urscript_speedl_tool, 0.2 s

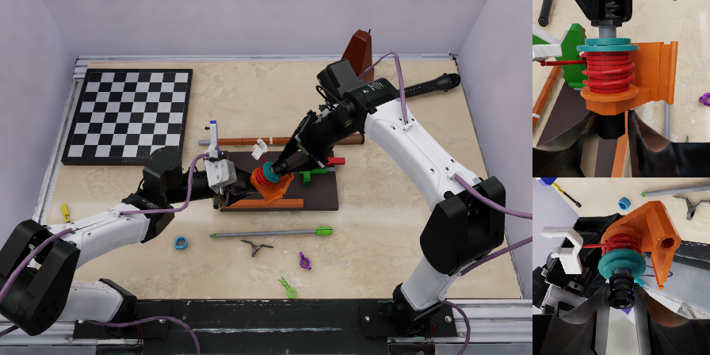R 26 736 426, -64 77 0, 66 55 -50, 21. L -38 799 419, 96 14 24, 21 17 -96, 25. Camera 957, -1 88 48, 100 1 0

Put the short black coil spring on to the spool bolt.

speedl(in_tool([0.004, 0.004, 0.019, -0.05, 0.03, 0.02]), a=5) # right
rq_move(225) # right
speedl(in_tool([0.000, 0.000, 0.000, 0.00, 0.00, 0.00]), a=5) # left
rq_move(217) # left
